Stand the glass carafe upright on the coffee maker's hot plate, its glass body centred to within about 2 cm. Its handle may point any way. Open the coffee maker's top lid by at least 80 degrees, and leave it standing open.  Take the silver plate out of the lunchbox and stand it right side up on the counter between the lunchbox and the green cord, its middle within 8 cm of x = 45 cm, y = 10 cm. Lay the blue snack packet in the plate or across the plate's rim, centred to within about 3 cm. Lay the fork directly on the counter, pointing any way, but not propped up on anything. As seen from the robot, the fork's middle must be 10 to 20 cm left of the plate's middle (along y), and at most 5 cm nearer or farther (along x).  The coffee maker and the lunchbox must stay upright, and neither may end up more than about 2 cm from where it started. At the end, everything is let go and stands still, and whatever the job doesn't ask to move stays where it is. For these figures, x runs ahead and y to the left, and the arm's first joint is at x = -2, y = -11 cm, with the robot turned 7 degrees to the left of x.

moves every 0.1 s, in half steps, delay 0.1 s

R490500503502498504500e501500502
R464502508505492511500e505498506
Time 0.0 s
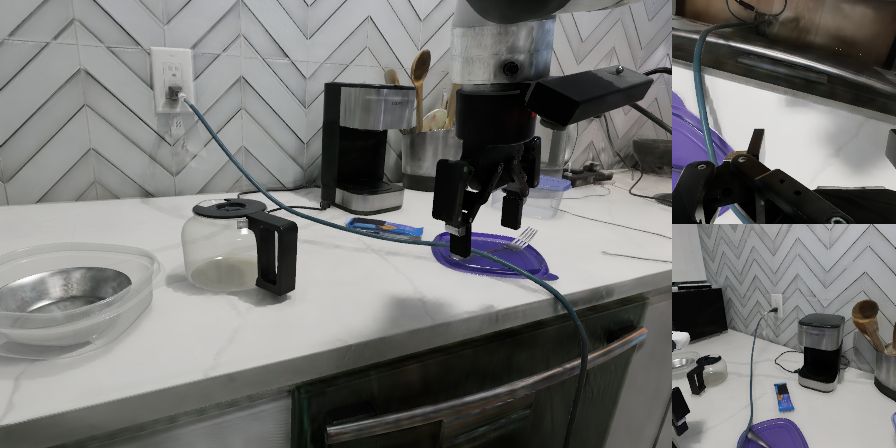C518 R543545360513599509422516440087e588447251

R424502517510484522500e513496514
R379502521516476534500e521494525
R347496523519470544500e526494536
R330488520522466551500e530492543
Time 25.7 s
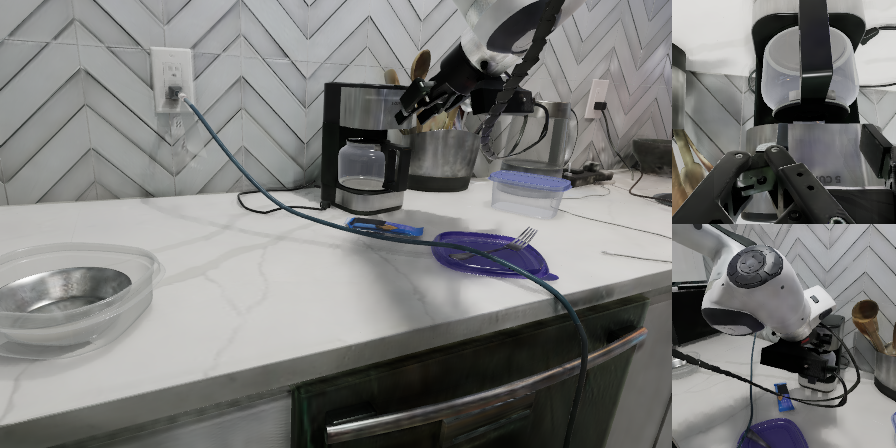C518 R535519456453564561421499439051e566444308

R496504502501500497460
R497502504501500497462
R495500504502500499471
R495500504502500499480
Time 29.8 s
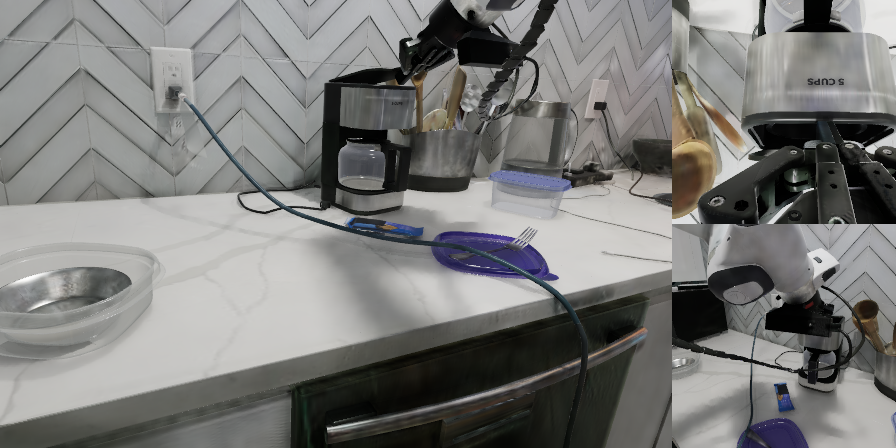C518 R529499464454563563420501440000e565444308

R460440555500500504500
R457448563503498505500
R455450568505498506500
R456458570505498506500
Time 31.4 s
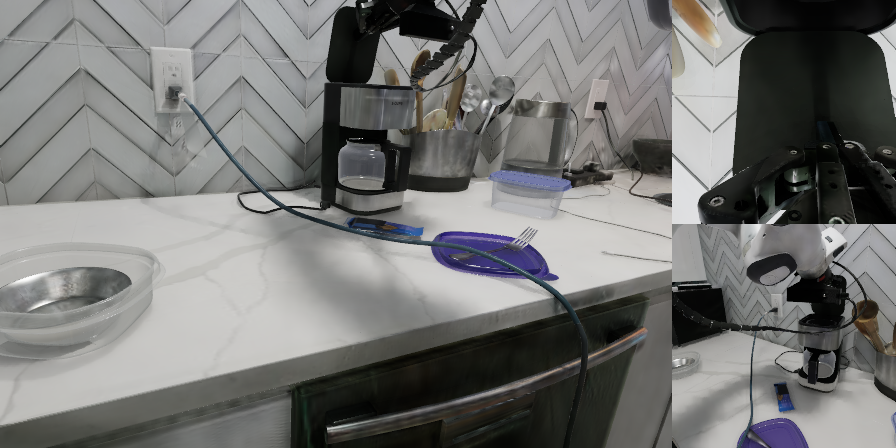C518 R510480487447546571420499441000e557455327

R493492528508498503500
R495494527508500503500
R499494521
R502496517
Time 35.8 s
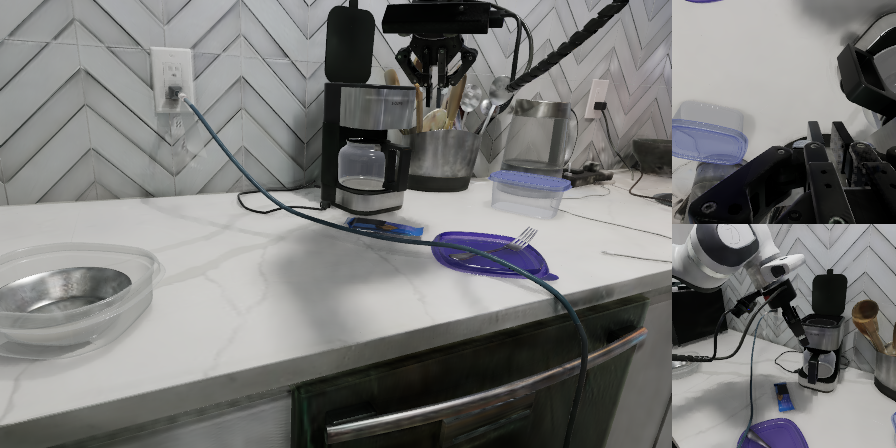C518 R544511444518590539408501539014e565443303

R543566419480534514505
R543568415479536517500
R543570410477538518500
R540564417479534517500
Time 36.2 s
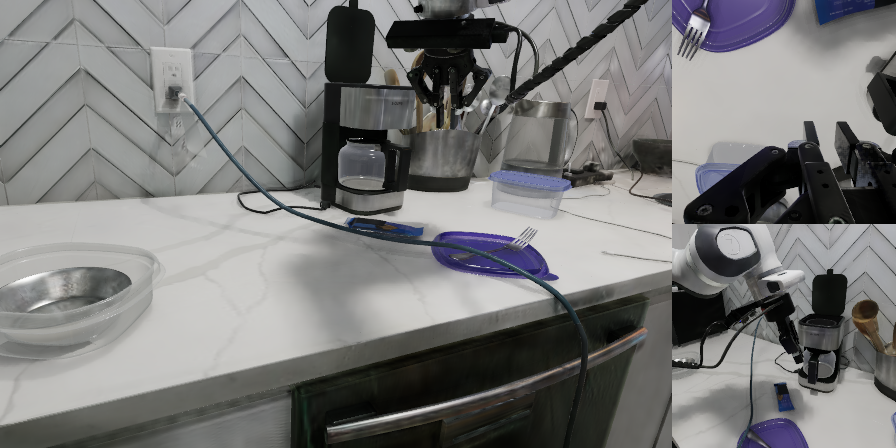C518 R549520436519594529415501553020e567442302

R541566414479536517506
R542568411480538518506
R537562416482534518505
R538566413481536520500
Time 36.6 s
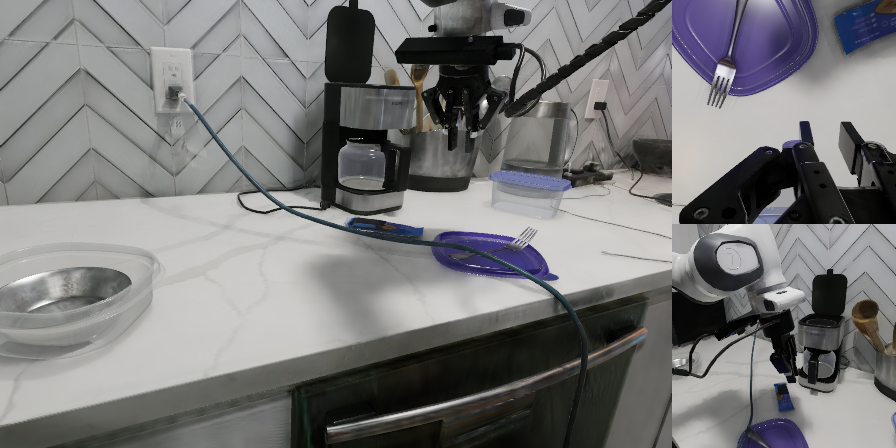C518 R554528429516597518425500566026e568442301

R536564409481536520500
R534560413483534519500
R529556417485532519505
R524548424486528518505
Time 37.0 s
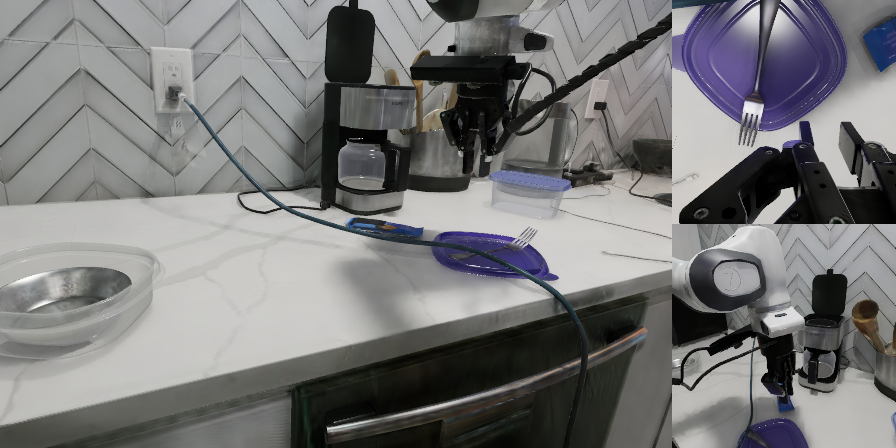C518 R560537422511599509435500576026e570442300

R518540431489524514505
R515534439491520513500
R512530446493518512500
R508526452494516510500
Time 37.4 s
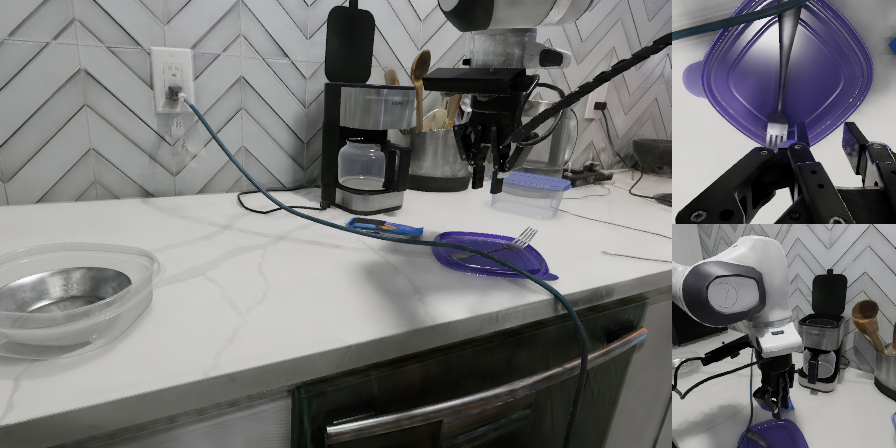C518 R562541416506600504442500582031e572442299

R507524454494516510500
R508522456494514510500
R508524456496514511500
R510524455496514511500
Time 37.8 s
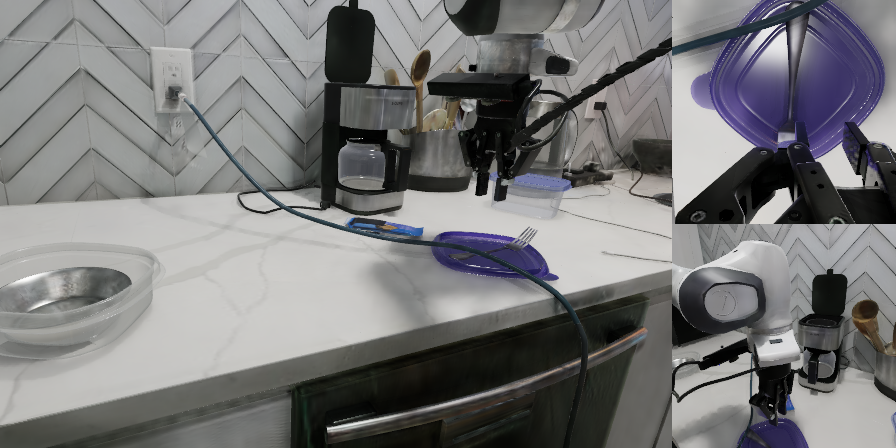C518 R564543414504600502446501584031e573441299

R505520460495512509500
R502516463497510508500
R500512469498508505500
R499510470498508505500
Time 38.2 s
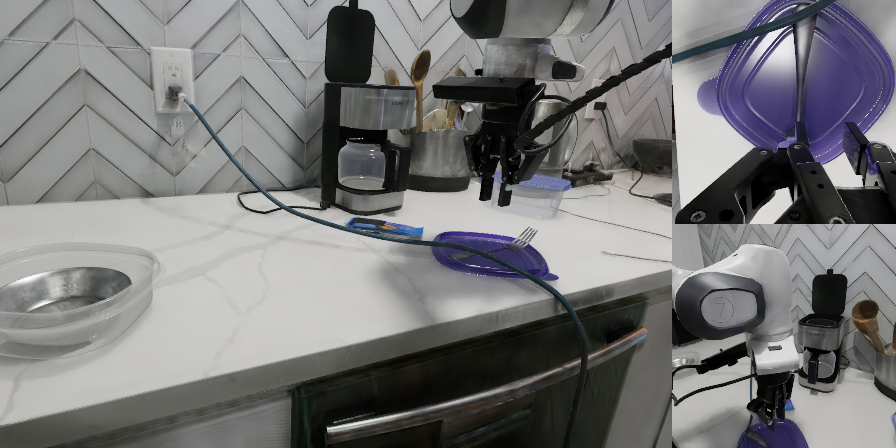C518 R565545413503600501448501585031e573441298

R499510470498508505500
R499510470498508505500
R499508474498506505500
R500506482
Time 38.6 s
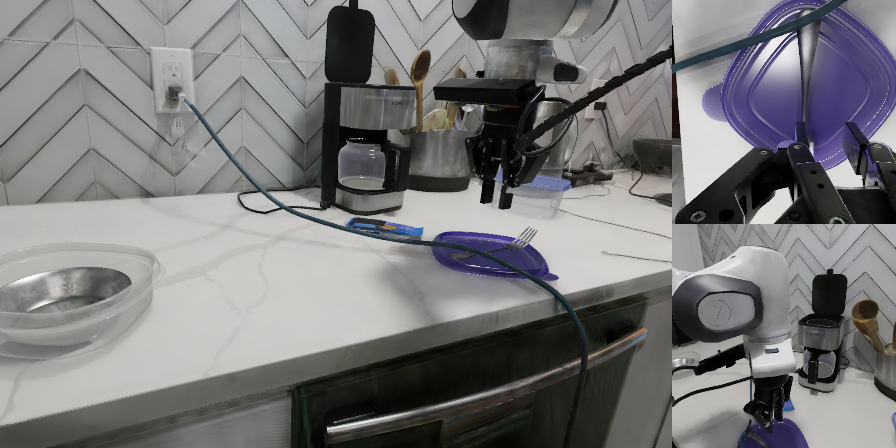C518 R565546410502600500450501586031e574441297

R500502491
hold
R496500502
R495500504
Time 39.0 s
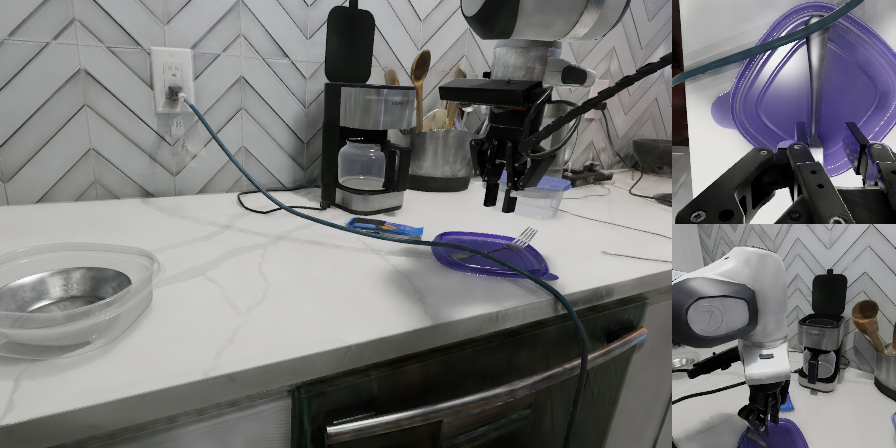C518 R565546408499600500451500587031e576441295

R498502505
R502502504
R504502505
R504502505
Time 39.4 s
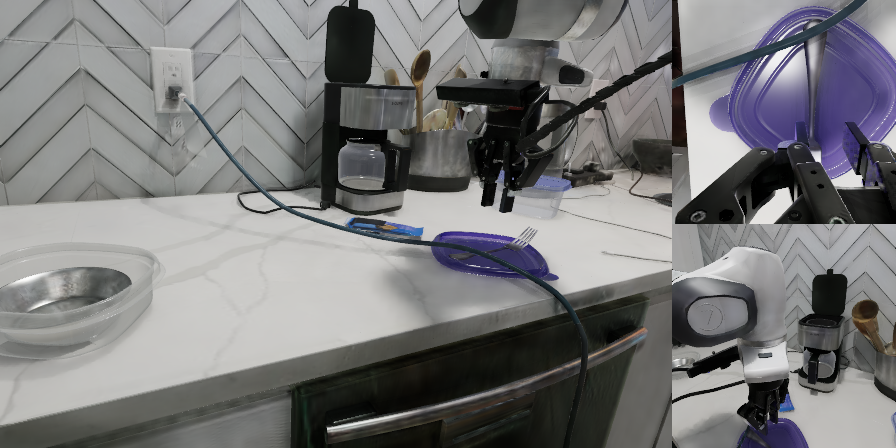C518 R564546408499600500451500587031e576441296

R504502505
R503500505
R502500504
R505514506
R508528507
R511554510
R513574509500496500500
R512584506500496500491
R510584502500496500491
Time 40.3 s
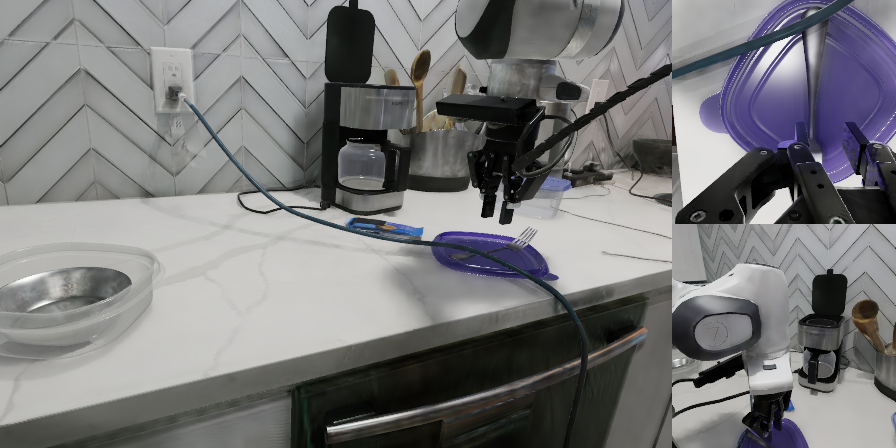C518 R565553410500600500451500587031e573441299

R506568499498496501491
R504552498
R504538498
R504528498
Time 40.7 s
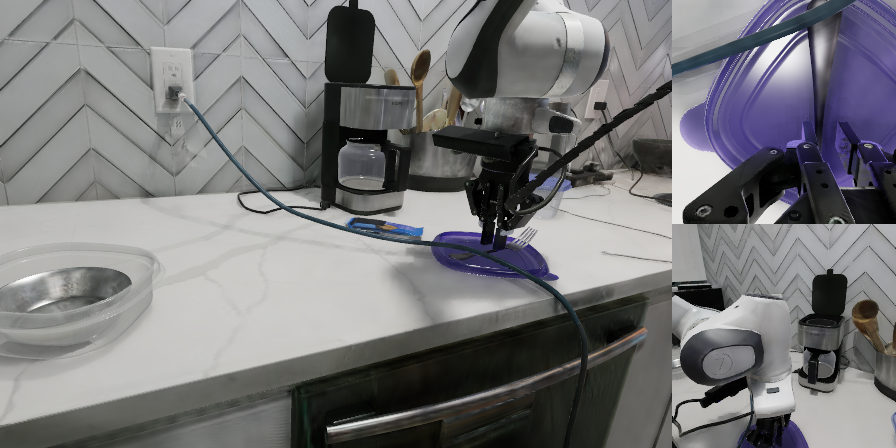C518 R566563410502600500451501587021e569443304

R505518496
R505512496
R505508496
R504508494
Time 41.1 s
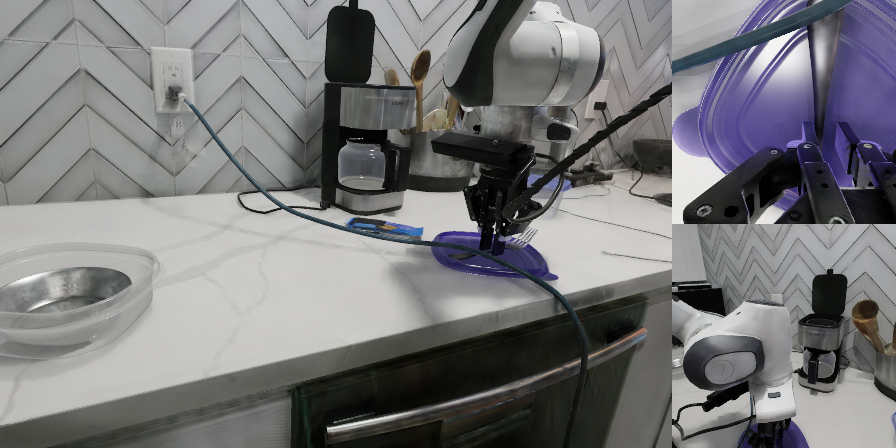C518 R566565411501600500451501587021e568443305

R504508494
R504508494
R504508494499498503479
R504508494500498500479
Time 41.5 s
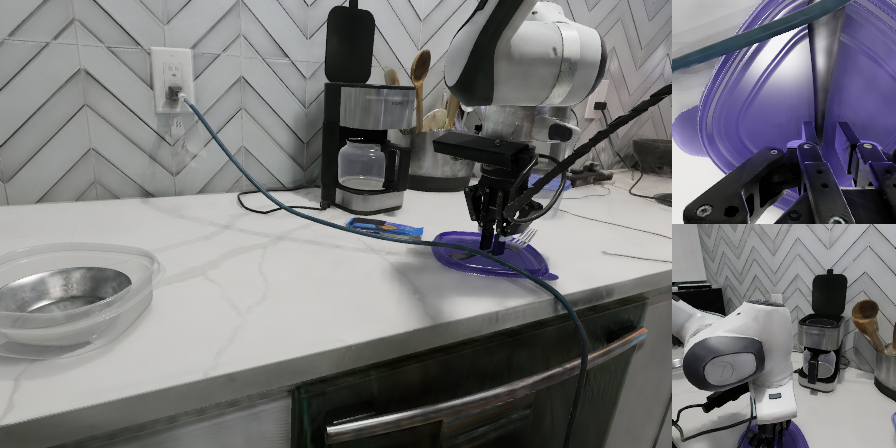C518 R566565411501600500450500587020e568443305

R501508493500498500481
R500508491498500501490
R499508489497500499493
R499508489497500499493
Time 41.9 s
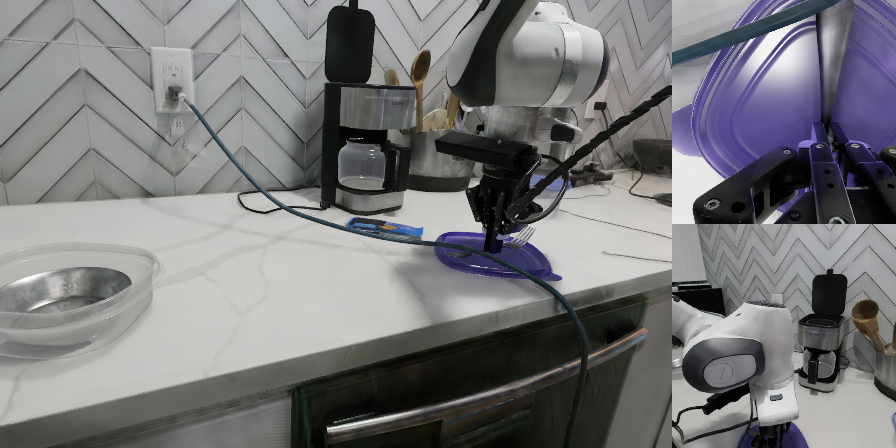C518 R567565411500600501450499587007e568443305

R499508489497500499493
R499508489
R499508489
R499508489
R499508489
R499494489
R499480489
R503476492
R505470493
R519466502500500496493
R531462509503500492493
R535434517504500489493
R535406521506500490493
R502376508503502496493
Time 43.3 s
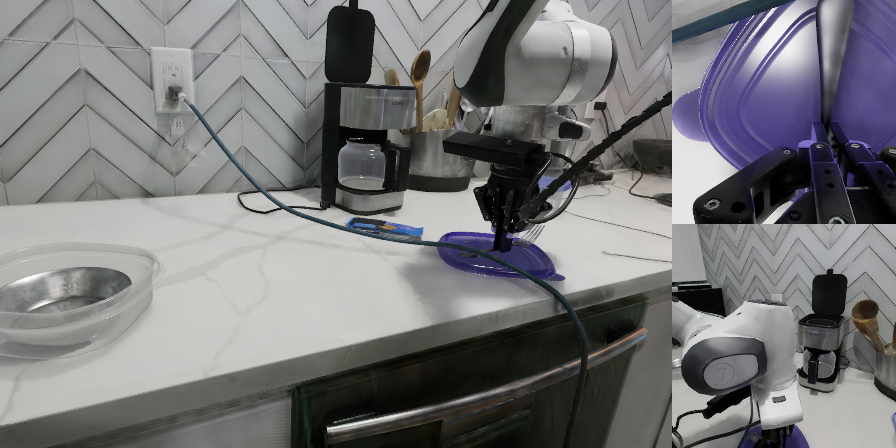C518 R571563412504600502449500586007e569443304

R470358488
R442366472498504505493
R428380461496504506493
R441408464496504506493
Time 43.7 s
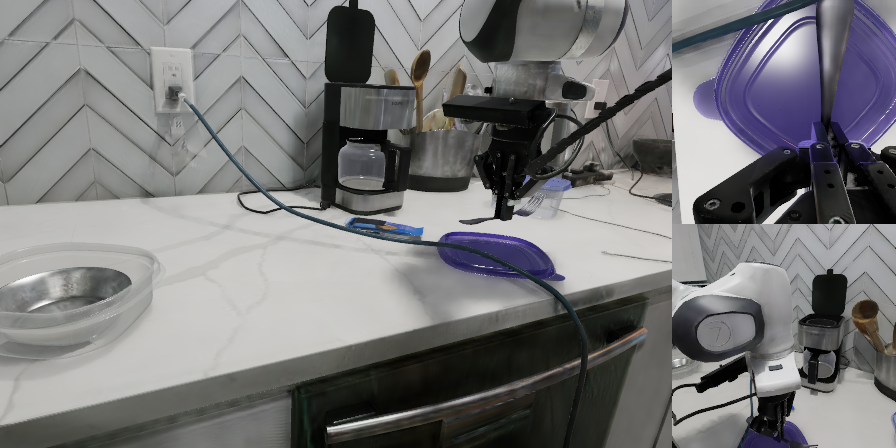C518 R567549411502600502448500585007e574441298

R455428471496504502493
R476448483497506499493
R489460490498506496493
R496466497498506496493
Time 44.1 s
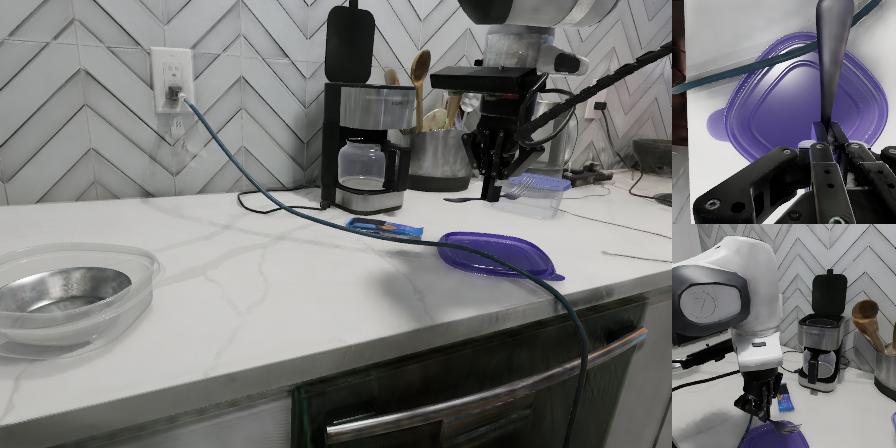C518 R560542407499600500448499585007e577441293

R499468498498504496493
R499468498
R500468500
R500470500
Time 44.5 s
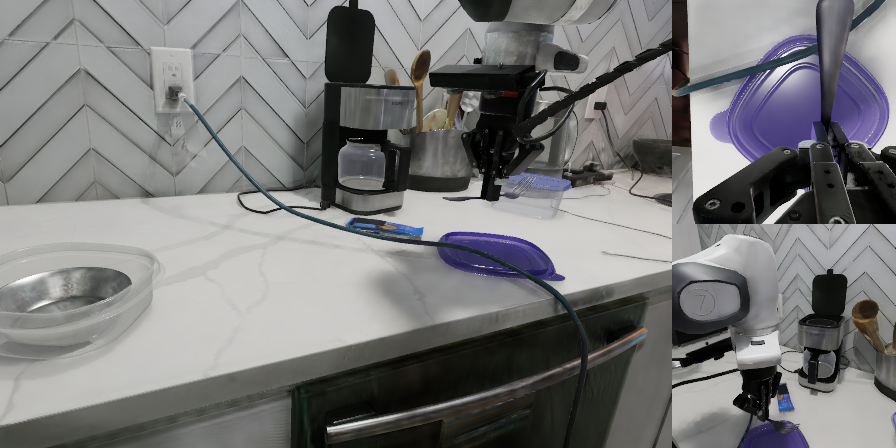C518 R560541406499600500449500586007e577440293

R501478502
R503488501
R503498501
R503504501
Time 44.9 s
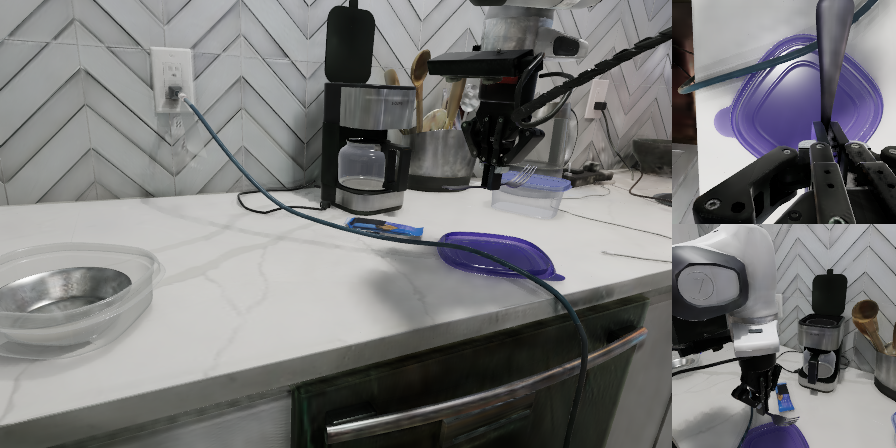C518 R560538406500600500450500586007e578440292

R502506499
R500506500
R500504500
R500504500
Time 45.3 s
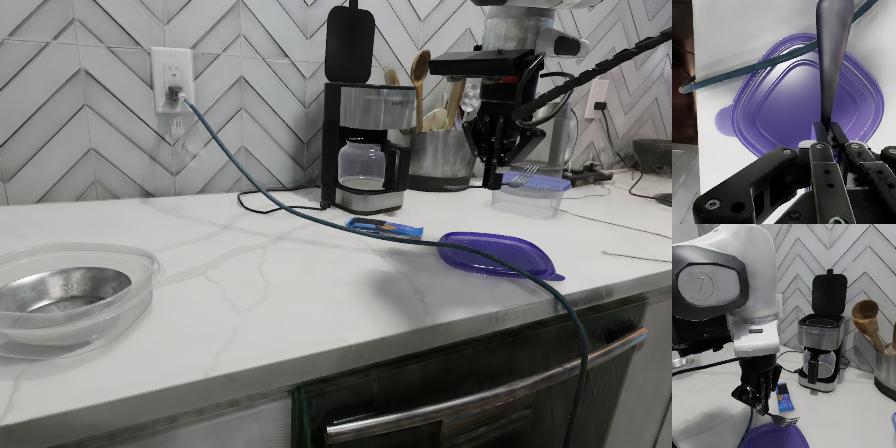C518 R560538406500600500450500586007e578440292

R500504500
R500504500
R500504500
R500504500
R484506499500494500493e496500502
R442512495502480504493e490500503
R378520486503456505493e479500503
R309530468505430511493e469500504
R249540443507408514493e458500505
R216550412508394516493e449500505
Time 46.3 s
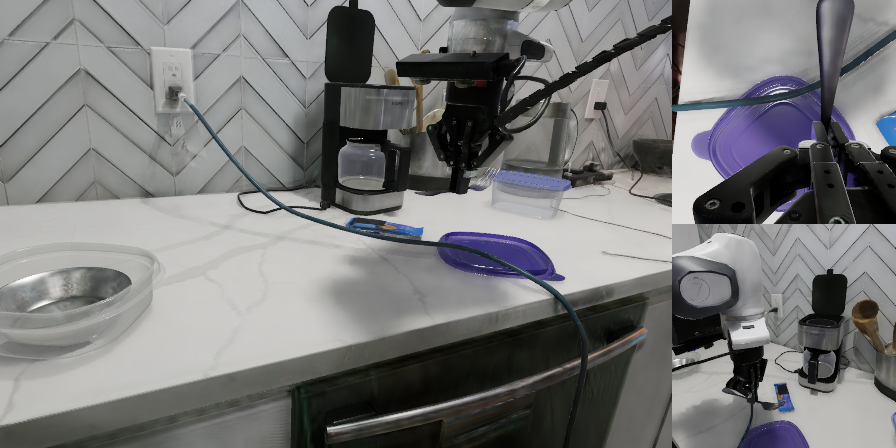C518 R542540403499600500431499573007e575440292

R298540431506422513493e461500503
R301544409504418513493e461500501
R300546385504408518493e461502497
R281550350505396520493e460502490
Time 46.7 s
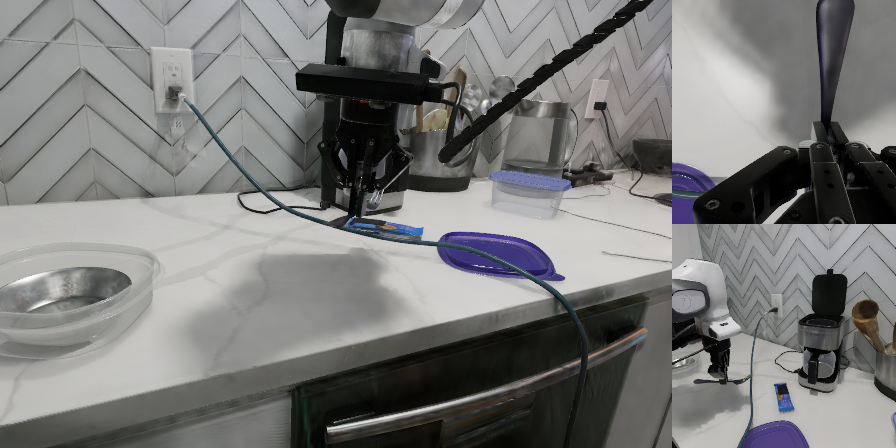C518 R506546388494600499406494534007e569440293

R340538384505424515493e469502491
R358538375504428513493e471502490
R381536382503430516493e475502490
R394532385503434516493e479502488
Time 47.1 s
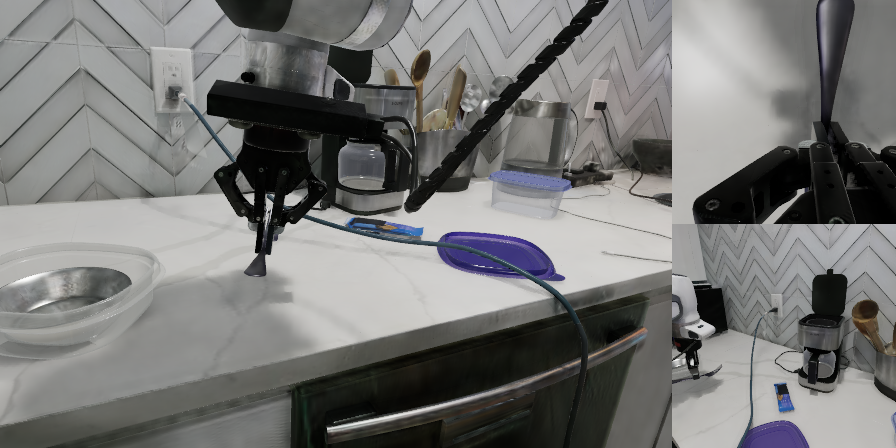C518 R479553367489599496401489491007e563441291

R421526409502450513493e485502492
R456516450503472510493e491500495
R480508485502486508493
R493504503502494508493
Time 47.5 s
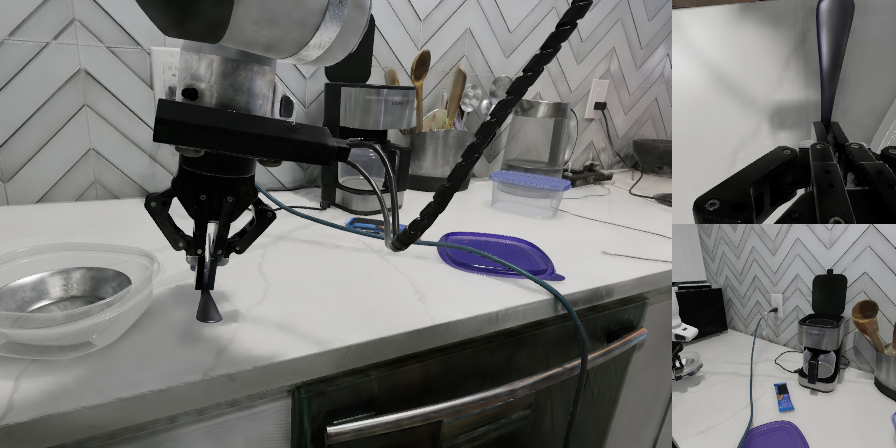C518 R467556352487599493406486468007e561441290

R495502507502498508493
R495502507502498508493
R495502507501498506493
R498502505
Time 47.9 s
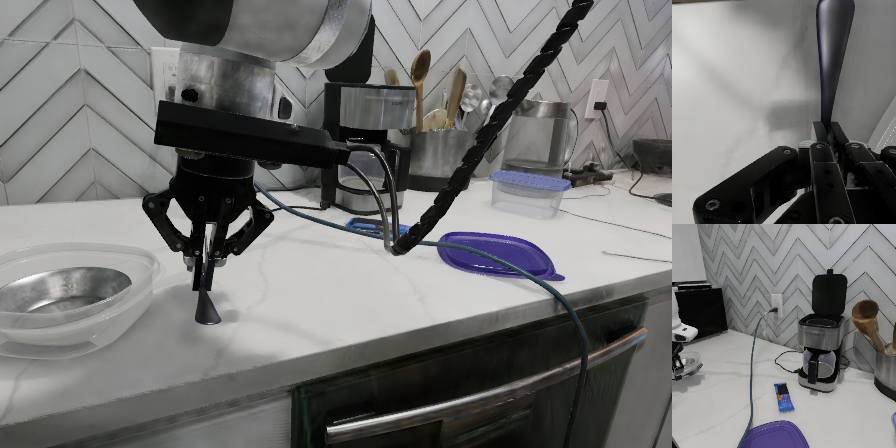C518 R467556353486599494407484466007e561441290

hold
hold
hold
hold
